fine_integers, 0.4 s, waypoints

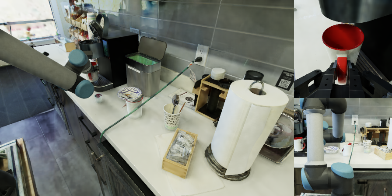R 568 355 140, 39 70 -59, 87 -50 -1, 17. Camera 225 -577 555, 55 63 -55, 75 -66 1
56791,35470,14024,-21257,-12250,-10683,1691

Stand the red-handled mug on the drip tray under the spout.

58594,36997,13923,-21191,-12179,-10715,0
